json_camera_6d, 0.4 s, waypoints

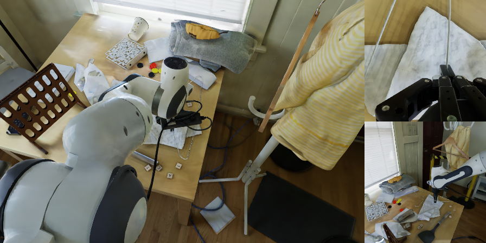R -42 26 944, -7 57 82, -97 16 -19, 3. Camera 868, 1 -52 -85
{"arm": {"position": [-0.042, 0.026, 0.944], "rotation": [0.243, 0.807, -0.537, -0.968, 0.163, -0.193], "gripper": 0.003}}

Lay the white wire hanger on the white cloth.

{"arm": {"position": [-0.043, 0.023, 0.949], "rotation": [0.261, 0.810, -0.525, -0.963, 0.178, -0.204], "gripper": 0.000}}
